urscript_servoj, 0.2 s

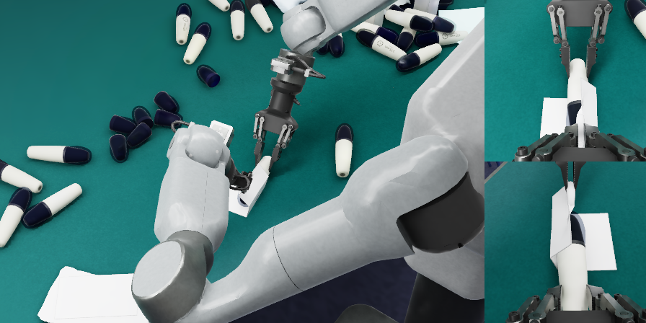R joints 20 51 -99 68 49 13 -46, 475 -123 25, -11 57 -81, 98 20 0, 29. L joints 8 -52 50 -90 -32 36 31, 453 -17 77, 11 -58 -81, -98 -20 1, 9. Camera -189 830 1262, 42 -55 -73, -80 -60 0
servoj([0.3427, 0.8905, -1.7357, 1.1816, 0.8612, 0.2307, -0.7962]) # right
rq_move(172) # right
servoj([0.1398, -0.9064, 0.8744, -1.5695, -0.5583, 0.6317, 0.5463]) # left
rq_move(231) # left

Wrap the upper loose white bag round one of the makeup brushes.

rq_move(255) # right
servoj([0.0916, -0.9204, 0.9494, -1.5119, -0.6034, 0.5785, 0.5279]) # left
rq_move(255) # left
